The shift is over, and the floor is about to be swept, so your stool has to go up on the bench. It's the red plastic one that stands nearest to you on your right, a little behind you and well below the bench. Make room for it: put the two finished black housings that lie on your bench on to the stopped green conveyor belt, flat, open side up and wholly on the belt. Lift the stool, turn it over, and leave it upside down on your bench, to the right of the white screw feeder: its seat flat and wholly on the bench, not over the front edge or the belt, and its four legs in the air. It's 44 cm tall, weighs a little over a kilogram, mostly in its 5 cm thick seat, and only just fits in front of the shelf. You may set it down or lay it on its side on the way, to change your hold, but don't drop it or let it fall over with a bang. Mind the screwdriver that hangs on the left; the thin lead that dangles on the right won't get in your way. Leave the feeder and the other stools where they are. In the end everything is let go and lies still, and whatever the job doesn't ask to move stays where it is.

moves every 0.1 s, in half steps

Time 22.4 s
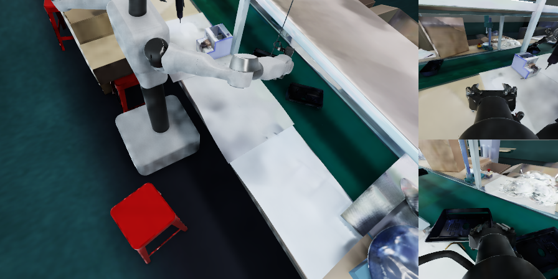C562 R616761506532570564589501454012e530668404 L444736616581558506509498400088e319699547

R564506504500530500490
R549506507500522500490
R540524506500516500490
R545546506500518500490
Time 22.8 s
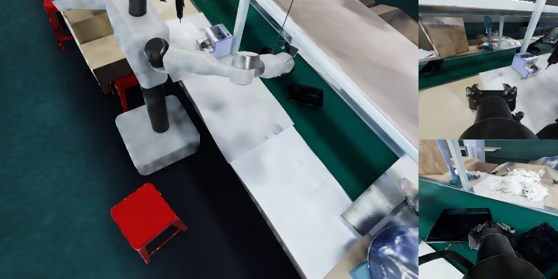C562 R627763506542570558580501440012e533671409 L444736616581558506509498400088e319699547

R530538507500512500490e513532522
R512530502e507528509
R508534501
R504528499500500500532
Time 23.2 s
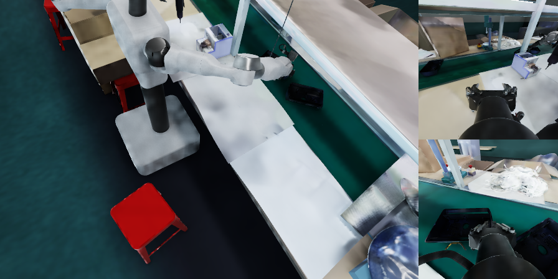C562 R631772507545570555577501436012e535676413 L444736616581558506509498400088e319699547

R499510502500500500532
R498502499500500500527
R497502501500500500510
hold
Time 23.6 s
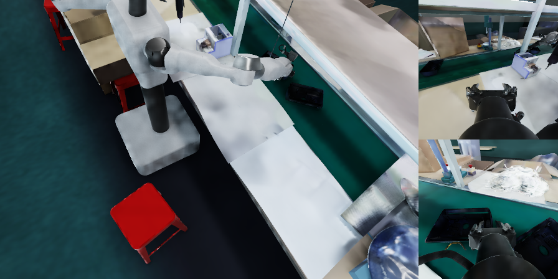C562 R631772507545570555577501436043e535677413 L444736616581558506509498400088e319699547

hold
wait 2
R490474488
R480446473
R469430461
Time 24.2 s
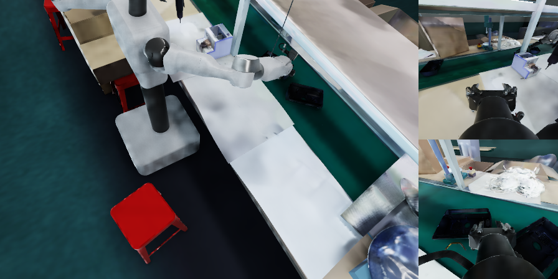C562 R628766503546570555577501436043e533674408 L444736616581558506509498400088e319699547

R456432456
R469462474
R487486495
R495502502
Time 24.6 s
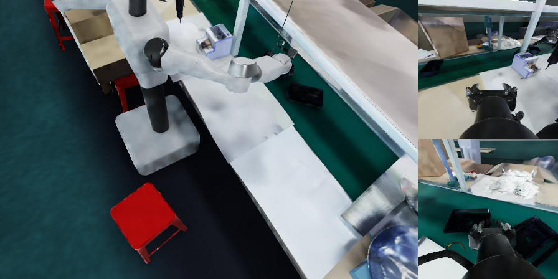C562 R624759499546569556577501436043e529670399 L444736616581558506509498400088e319699547

hold
hold
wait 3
R477496481501498498540
R454492462502496494540
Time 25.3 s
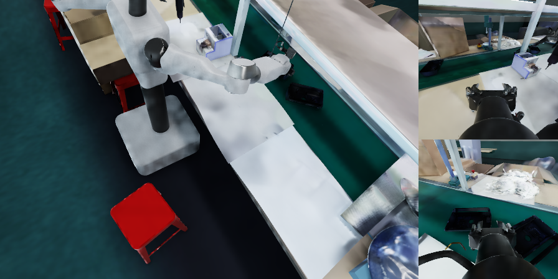C562 R621759496546569556577500437063e527670396 L444736616581558506509498400088e319699547

R451494461504496495534
R445494469503496497515
R443490464501496496505
R439490458502496494500
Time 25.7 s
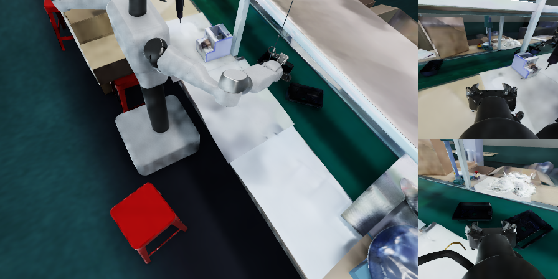C562 R612757489547567558579498438087e519671385 L444736616581558506509498400088e319699547

R455494473
R455494473503496497500
R449490464501496496500
R440496455501498496500
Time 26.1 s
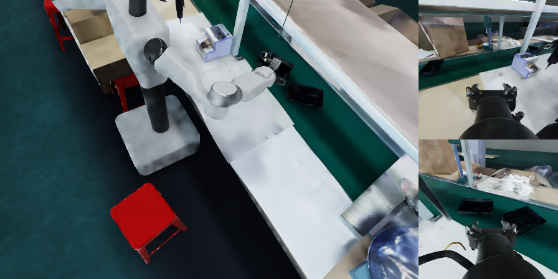C562 R602756479548565559580495440087e508676373 L444736616581558506509498400088e319699547

R455494477
R454494475501496498500
R449490464499494496500
R442492455
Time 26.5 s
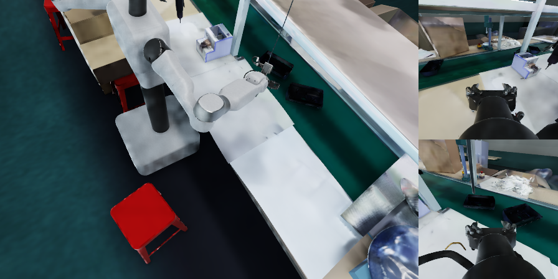C562 R592756472548564560581493442087e496682364 L444736616581558506509498400088e319699547

R458492474503498499500
R458490476501496496500
R451490465498494495500
R441492457499496496500
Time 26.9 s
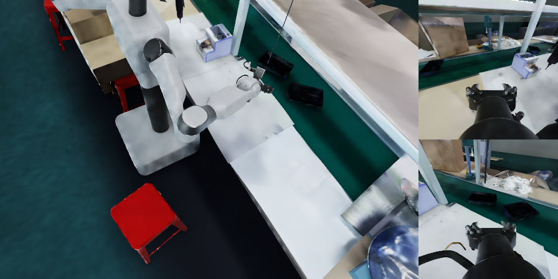C562 R583755465547564560583491445087e483690358 L444736616581558506509498400088e319699547

R461490473
R457496472499496497500
R450494462495494496500
R443498453494496498500e418506485
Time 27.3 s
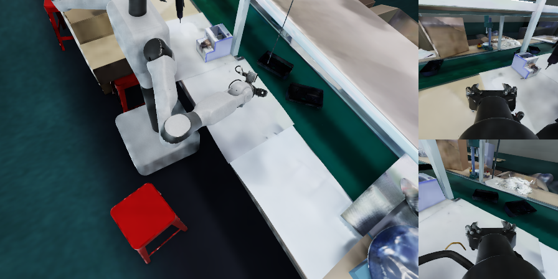C562 R573754457547564561584487448087e467696354 L444736616581558506509498400088e319699547

R460496470e446492491
R458496470497496497500
R451496461495494496500
R443498453494496498500
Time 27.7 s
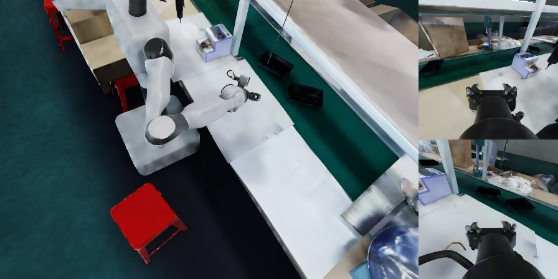C562 R563754449546565560586484451087e454696353 L444736616581558506509498400088e319699547

R462496469496496499500
R460496468494496498500e449474499
R453496459491494497500e436466500
R441500451490494498500
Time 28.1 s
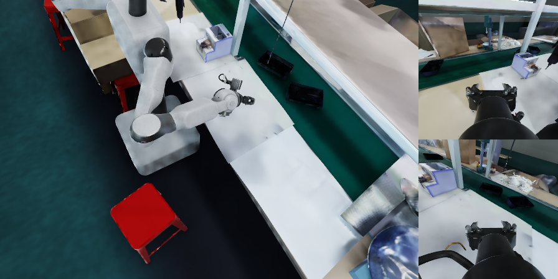C562 R554753441545568558587481455087e442692353 L444736616581558506509498400088e319699547

R460498468494496498500
R461500467492496497500
R451500459490492498500
R446500450487492500500
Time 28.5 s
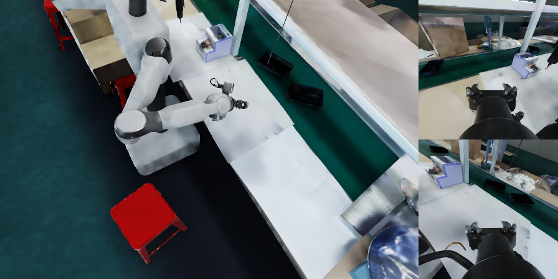C562 R545754433543571556589477460087e430689355 L444736616581558506509498400088e319699547

R464498465492496499500
R464498465492496499500
R454500458488492498500
R446500448485492499500
